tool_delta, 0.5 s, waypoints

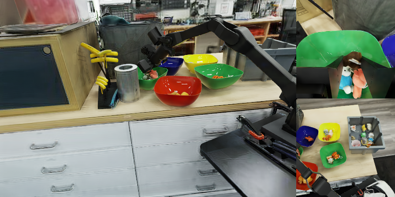R -27 296 859, -53 69 49, 64 -5 77, 30. Camera 387, -3 48 87, 100 6 0

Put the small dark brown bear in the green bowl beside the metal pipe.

R494495511500500500495
